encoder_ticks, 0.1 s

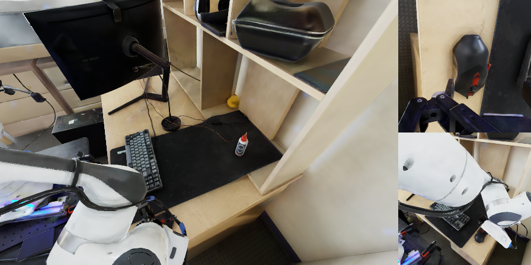R joints -83 36 38 -109 -6 121 -45, 412 -362 85, 0 42 -91, 0 91 42, 88. Camera 483 -543 672, 32 60 -74, 88 -47 0
1103,2463,2484,808,1983,3421,1542,88

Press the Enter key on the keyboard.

1104,2467,2483,811,1983,3423,1542,88
